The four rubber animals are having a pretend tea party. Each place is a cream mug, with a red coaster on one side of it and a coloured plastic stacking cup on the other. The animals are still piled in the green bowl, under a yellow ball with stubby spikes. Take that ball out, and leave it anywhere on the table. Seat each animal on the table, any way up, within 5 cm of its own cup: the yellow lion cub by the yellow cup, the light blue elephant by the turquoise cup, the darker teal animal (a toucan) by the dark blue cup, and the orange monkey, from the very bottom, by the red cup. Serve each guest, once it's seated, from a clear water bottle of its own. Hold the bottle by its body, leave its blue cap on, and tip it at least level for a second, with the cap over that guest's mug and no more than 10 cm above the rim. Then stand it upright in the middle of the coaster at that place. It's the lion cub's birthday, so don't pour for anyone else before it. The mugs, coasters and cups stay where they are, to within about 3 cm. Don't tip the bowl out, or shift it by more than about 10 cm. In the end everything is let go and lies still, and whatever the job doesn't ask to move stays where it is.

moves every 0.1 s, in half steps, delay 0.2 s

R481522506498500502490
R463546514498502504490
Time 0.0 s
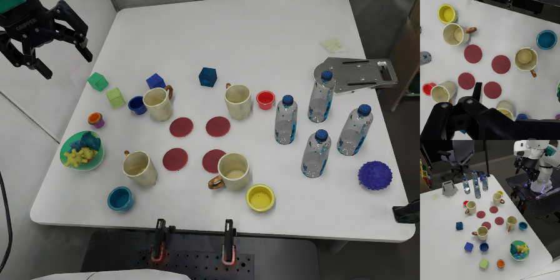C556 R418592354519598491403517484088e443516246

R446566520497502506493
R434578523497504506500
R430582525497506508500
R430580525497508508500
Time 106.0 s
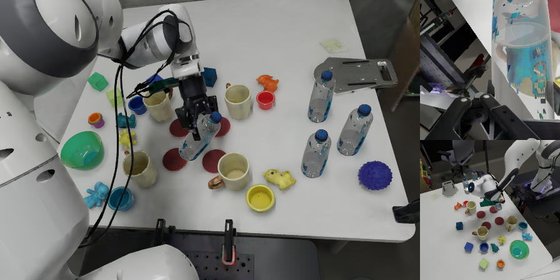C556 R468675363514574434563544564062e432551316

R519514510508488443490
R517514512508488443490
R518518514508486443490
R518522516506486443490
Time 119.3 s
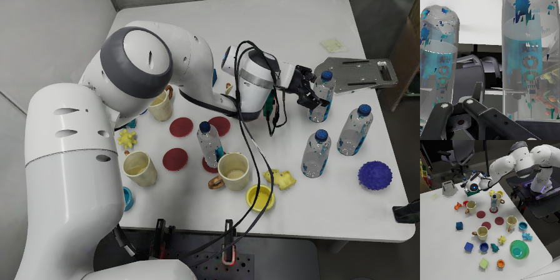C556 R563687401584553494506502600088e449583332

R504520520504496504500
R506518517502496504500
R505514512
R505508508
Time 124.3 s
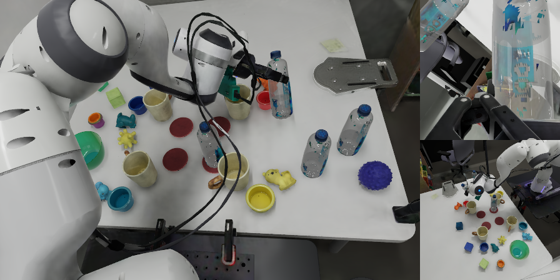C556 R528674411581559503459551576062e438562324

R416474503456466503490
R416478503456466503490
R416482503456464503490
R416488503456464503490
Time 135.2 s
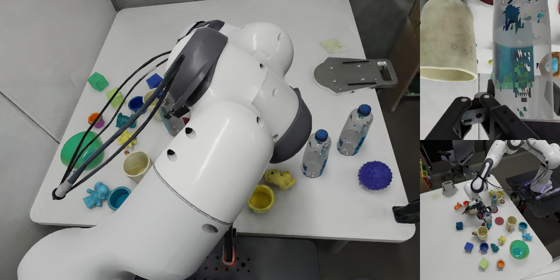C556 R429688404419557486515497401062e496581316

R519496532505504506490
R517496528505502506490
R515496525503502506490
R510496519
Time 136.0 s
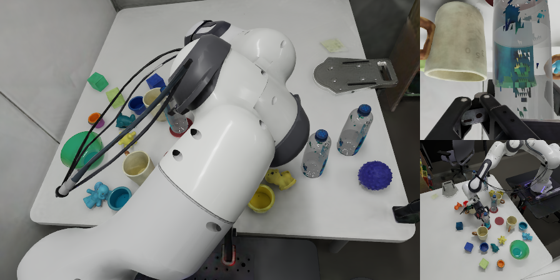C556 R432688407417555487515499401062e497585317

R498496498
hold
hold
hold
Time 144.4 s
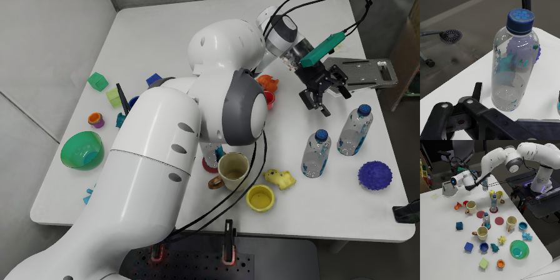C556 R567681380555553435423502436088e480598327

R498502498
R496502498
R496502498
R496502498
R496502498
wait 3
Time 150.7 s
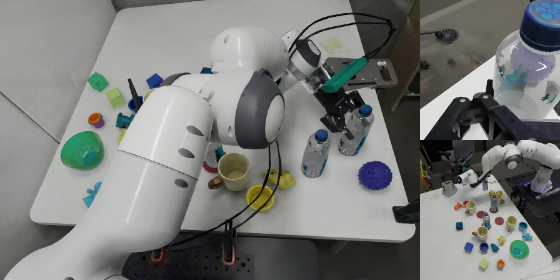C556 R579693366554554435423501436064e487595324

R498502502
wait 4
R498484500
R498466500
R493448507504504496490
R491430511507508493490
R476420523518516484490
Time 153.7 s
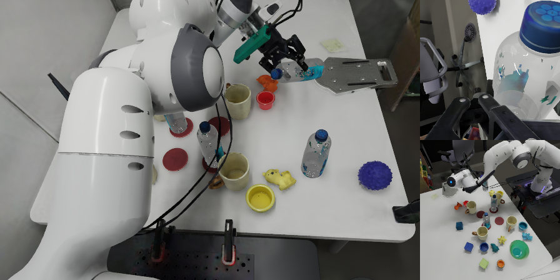C556 R540668407560567457436573524064e465580329

R460520538542522457490
R460522540544522457490
R462520540544520459490
R479508530533514466490
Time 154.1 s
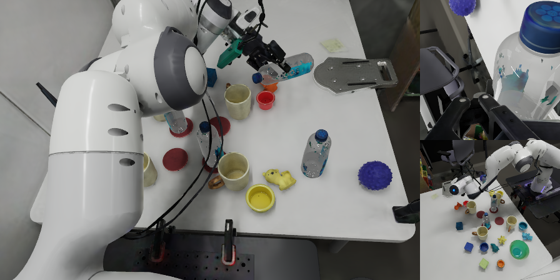C556 R529672414567564462456575549064e458583331

R483504530529512469490
R489500529527512471490
R491500531527510471490
R495498527522508476490
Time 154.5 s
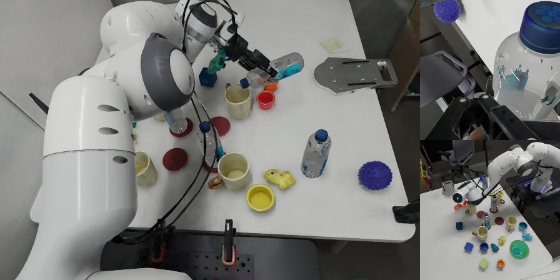C556 R522676417571561465469571563064e453586332

R496496524520506478490
R498494522518506478490
R500492520516506480490
R500490520514504480490
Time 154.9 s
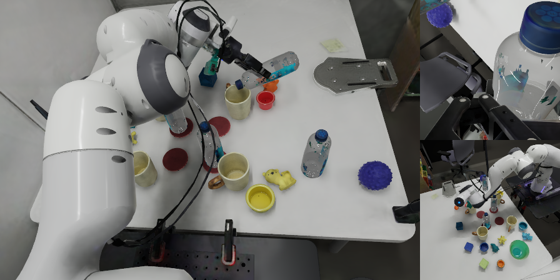C556 R518679420574559468478566572064e450589333

R500490518512504481490
R500490516512506481490
R501488512510504483490
R505486508507504485490
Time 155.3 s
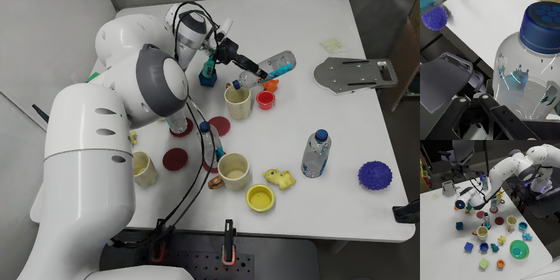C556 R516680422575558470482562576064e449592333

R508482503505504485490
R510480503503502488490
R512478501501502488490
R512478501501502488490
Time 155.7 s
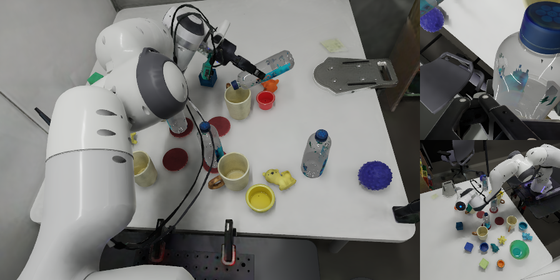C556 R515681423576558471485559579064e448594333

R508482501501502490490
R504490500501502492490
hold
hold
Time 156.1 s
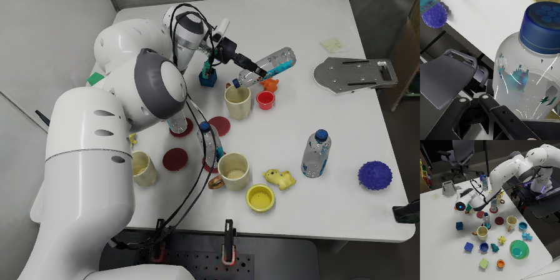C556 R516678423578555471488559580064e448595333

hold
hold
hold
hold
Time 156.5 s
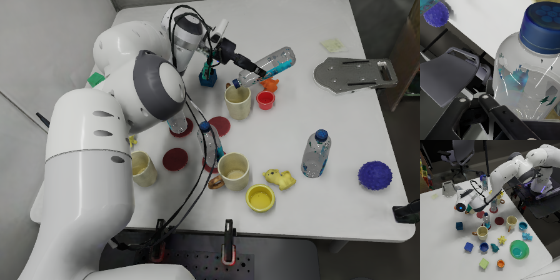C556 R516678423579553471490559580064e447595333

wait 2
R488494483498504518490
R477486468496510535490
R467478453493514549490
R458468440492516557490
R451462435492516561490
R444462429492516563490
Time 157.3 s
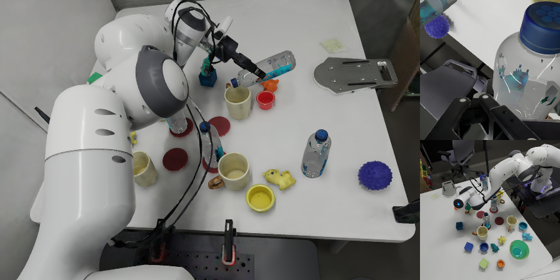C556 R515679422573560468487559580064e449593333

R440464426492516563490
R438466424492516561490
R432472427492516561490
R426476429494516561490
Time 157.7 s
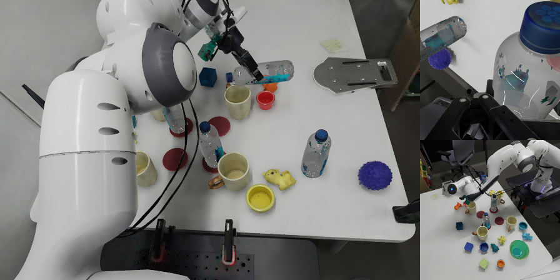C556 R511674415550577460480556581064e454580331

R421482434494516559490
R417484438496518559490
R413484441496518559490
R412486443496518559490
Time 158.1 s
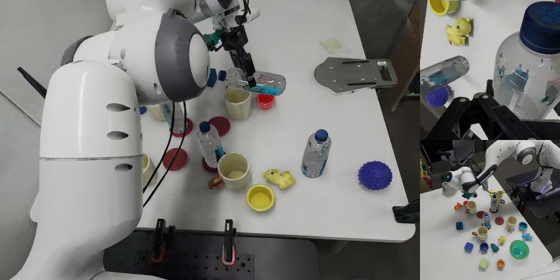C556 R502672405519586453472550582064e462572328

R412486445498518557490
R410486447498518557490
R413488453500520556490
R413488457502522556490
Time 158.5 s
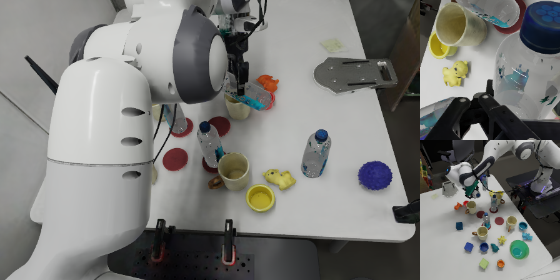C556 R492672399489586451468544584064e468569325

R418492466506522554490
R423494474508522554490
R429500489510522553490
R434506501513522553490
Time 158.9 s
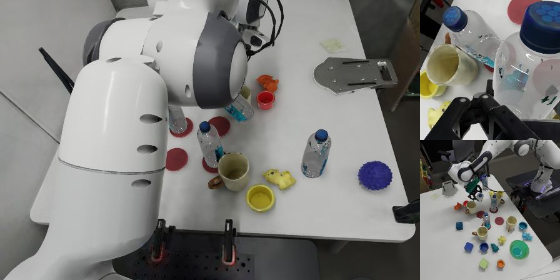C556 R481673395461580454467534588064e474568323

R442518522519522550490
R448530538523522550490
R455546549525522548490
R459552554525520544490
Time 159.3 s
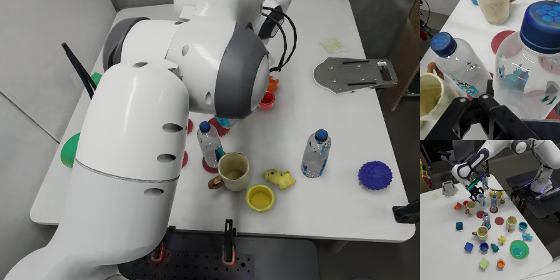C556 R474674395439570463469523592064e480569321

R469544551522516534490
R478536542516512522490
R486526536511508513490
R489520529507506507490
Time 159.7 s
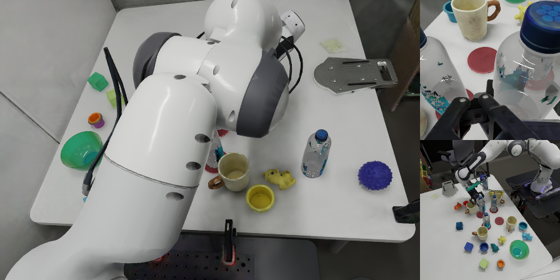C556 R469681400421556476475506597064e487578321

R489518525506504503490
R490520521504504502490
R490522517
R492518517
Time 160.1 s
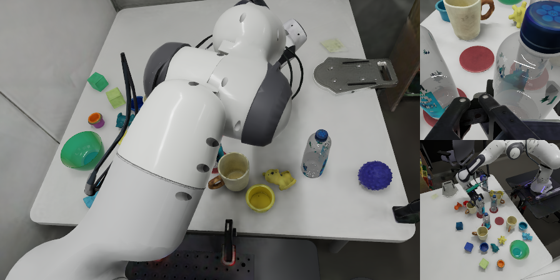C556 R468685402419554478476502597064e488583322

R490518517
R490518517
R489520515
R489522515
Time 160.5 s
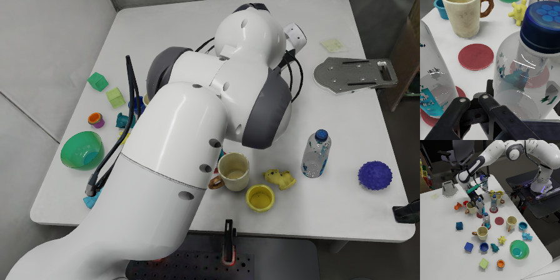C556 R468688402418554479476502597064e488586322

R489520515
R492514517
R492508517
R492506517
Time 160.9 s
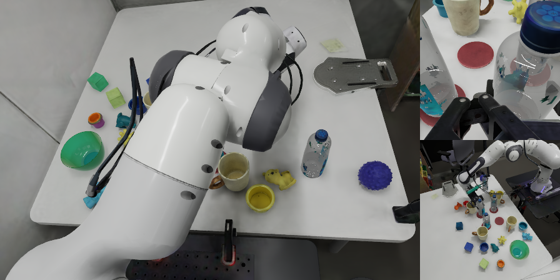C556 R468690402418553479476502597064e488588322

R489504515
R489504513
R489504511
R493502507
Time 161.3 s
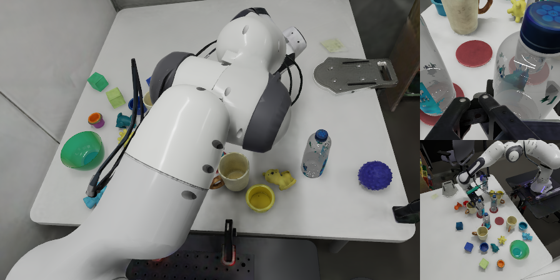C556 R468691402418554479477502597064e488588322

R496502502
hold
hold
hold
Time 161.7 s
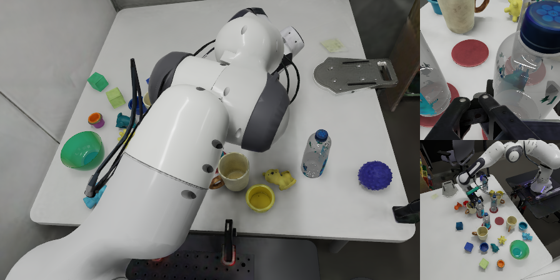C556 R467691404418554480477501597064e488589323

hold
R500498498500502502524
R500498498500502502524
R500498498498500500524
R502500496498500500517
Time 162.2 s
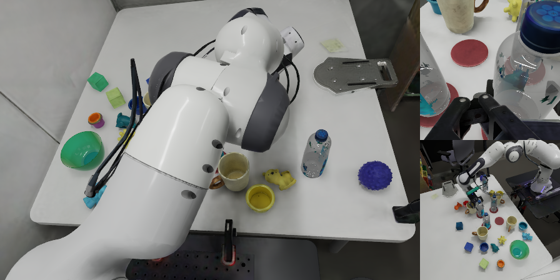C556 R467691404418554481477500597067e488589323

R537476504498500500508
R574452513
R588442513498500496500
R592448511495500490500
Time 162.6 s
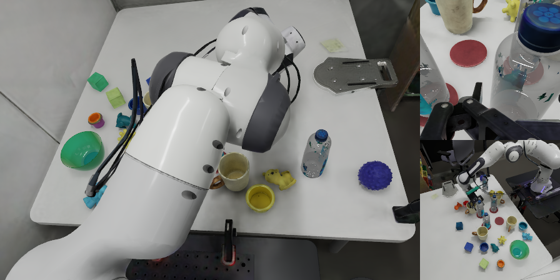C556 R468690405418554482478500598088e489589322

R582466496489504475500
R569480487486508461500
R560484478481510452500
R555480472480512446500
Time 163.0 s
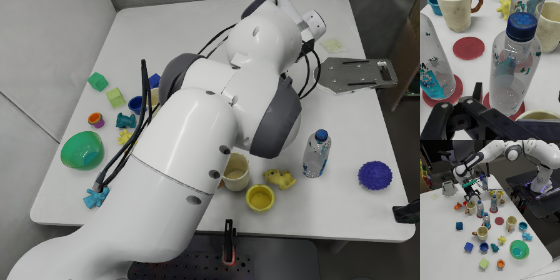C556 R481681407419557485483502599088e491587320

R551476465480514442500
R550474459480514442500
R549476451478516442500
R549478449478516442500
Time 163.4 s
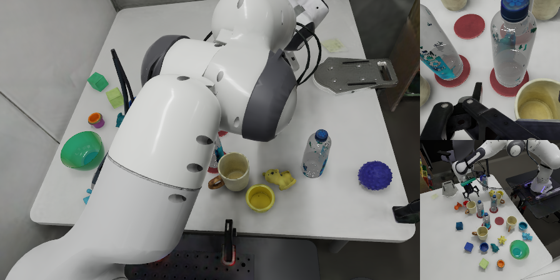C556 R490680407433573486493512599088e488576320

R549482447480516442500
R549484447480514442500
R549484445480514442500
R549484445480514442500
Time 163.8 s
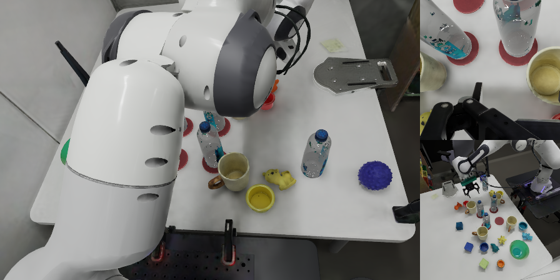C556 R498677403453587484507522597088e481563318

R547484447482514444500
R547484447482514444500
R547486447484514443500
R549486447484512443500
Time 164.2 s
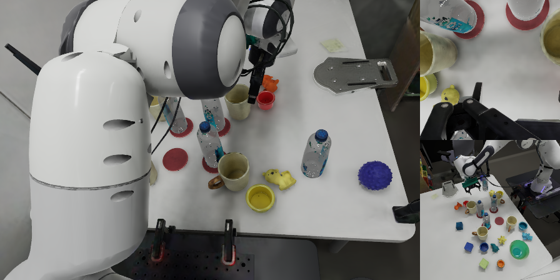C556 R505677397477595478523528593088e473556317

R547488447484512443500
R547488449484512443500
R547488449484512443500
R547488451484512443500
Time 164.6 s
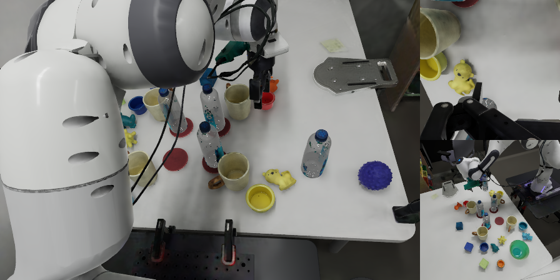C556 R511676391498596471536528589088e466552317

R549490451484512445500
R551492452484510445500
R555502452484510443500
R559510448484510443500
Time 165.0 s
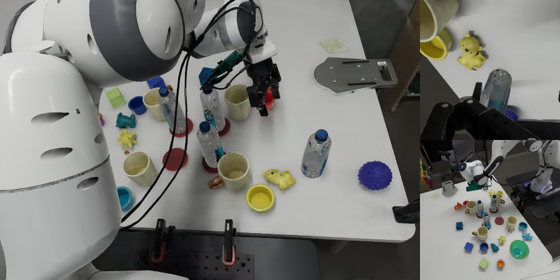C556 R518676382522589460553524582088e457551318

R559516448482510444500
R555516452483508448500
R547510467486506457500
R540502474486504463500
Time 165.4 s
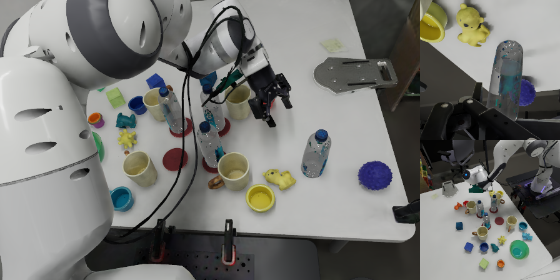C556 R525678372539577451565515575088e451555321

R536496480489502467500
R532490483489502471500
R527488487489500475500
R523486490488500477500
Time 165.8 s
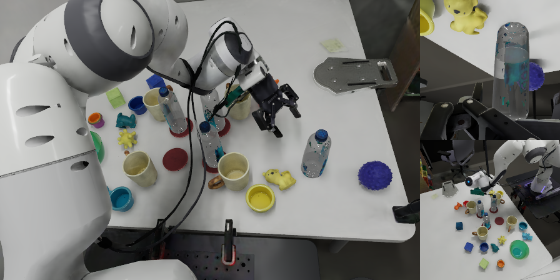C556 R530681367548569445570508571088e447560324

R519486494490500481500
R520484498490498481500
R520484500490498481500
R520484500490498481500
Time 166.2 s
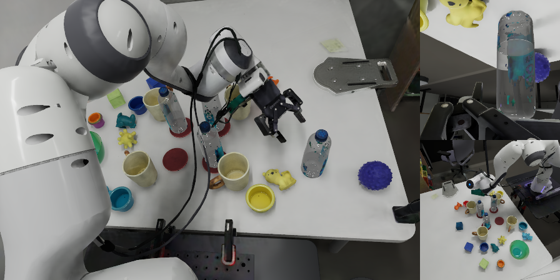C556 R532682363552563442572504569088e445563325

R517484504490498485500
R513484511491496487500
R512482515493494491500
R510480519493494491500
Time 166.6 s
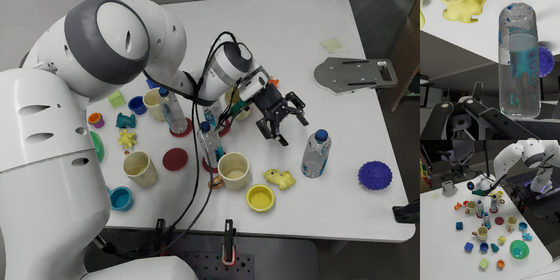C556 R534683360554559440574501567088e444565326

R510480519493494493500
R510480519493494493500
R508484515495496494500
R503492510496496496500
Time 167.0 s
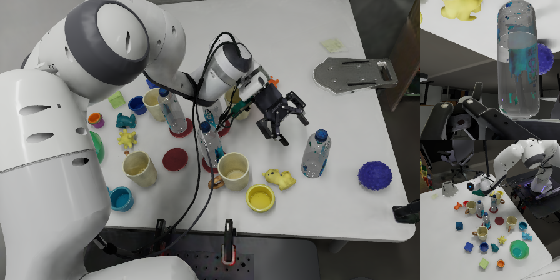C556 R535682361555557439574500568088e444566327

R502496504
hold
hold
hold
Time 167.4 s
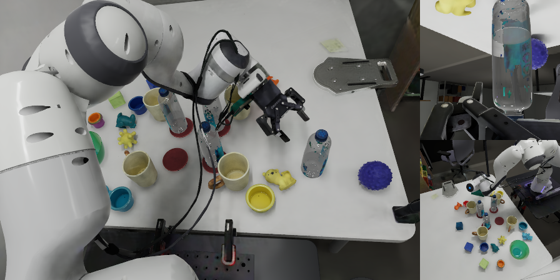C556 R535681363558555439572500569088e443567327

hold
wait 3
R516516482
R533532466
R545544453
